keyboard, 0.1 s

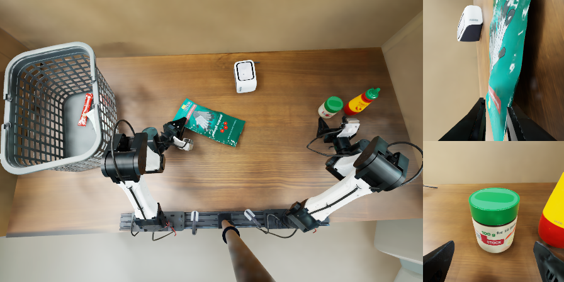R 497 859 353, -5 19 98, 100 1 5, 98. L -131 869 350, 58 30 76, -10 95 -30, 20. Camera 905, -1 96 29, 100 2 0

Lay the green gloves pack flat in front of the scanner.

L> z25
